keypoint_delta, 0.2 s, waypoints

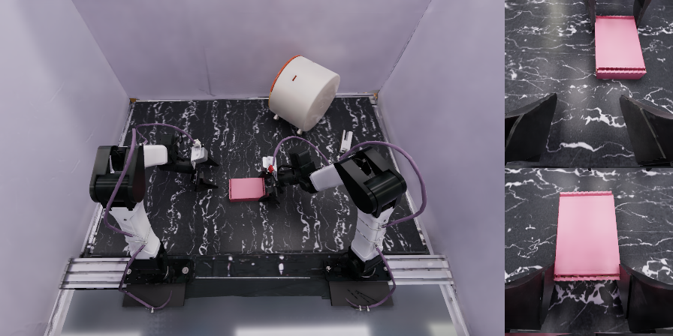R 25 834 408, -93 37 -3, -4 -1 100, 83. L -140 811 454, 95 31 5, 6 -2 -100, 91. Camera 856, 0 86 51, 100 0 0

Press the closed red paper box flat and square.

R500503497502498489501503507 L500500500500500495500500504
